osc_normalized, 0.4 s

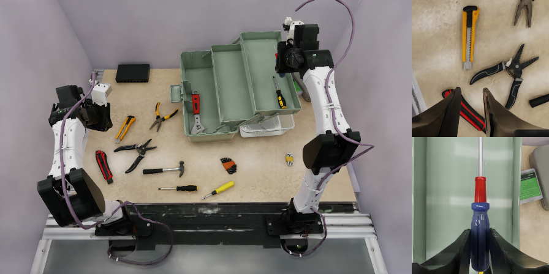R 501 -264 302, 76 9 -64, 10 -100 -2, 20. L 337 377 184, 61 -17 -77, -27 -96 0, 28. Camera -161 15 972, 48 -1 -88, -1 -100 0

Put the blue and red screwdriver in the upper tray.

[0.032, -0.007, -0.269, 0.001, 0.006, -0.013, 1.00, 0.000, 0.000, 0.000, 0.000, 0.000, 0.000, 0.39]
